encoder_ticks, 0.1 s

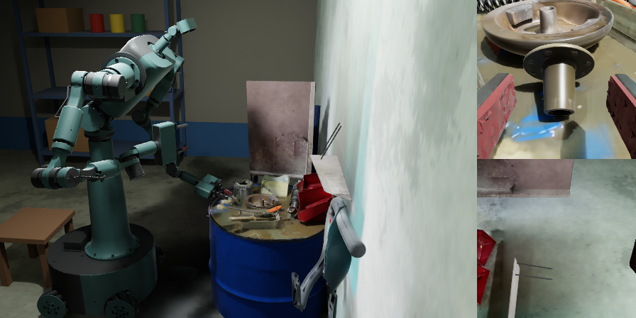R joints 131 -49 21 119 -114 -20 -146, 198 -109 405, 56 83 0, -2 1 100, 85. L joints -104 -117 107 -63 2 -34 33, 333 136 46, 93 -22 -29, -23 -97 -2, 44. Camera 580 -1714 910, -10 93 -34, 99 10 0
3544,1496,2290,3408,753,1823,391,85,865,715,3261,1331,2071,1661,2420,44

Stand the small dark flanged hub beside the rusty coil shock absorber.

3544,1496,2290,3408,753,1823,391,86,851,710,3253,1367,2060,1623,2421,44
